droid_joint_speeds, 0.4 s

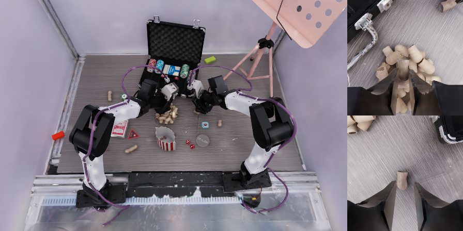R joints 15 99 55 -11 -24 -32, 363 -152 50, 39 54 -75, 81 -58 1, 27. L joints -33 112 68 1 22 19, 377 -6 62, 36 -69 -63, -88 -47 1, 16. Camera -154 18 955, 47 -4 -88, -10 -99 0

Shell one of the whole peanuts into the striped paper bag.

[0.00, 0.05, -0.02, 0.07, 0.00, 0.00, 0.71, 0.00, 0.00, 0.00, 0.00, 0.00, 0.00, 0.85]
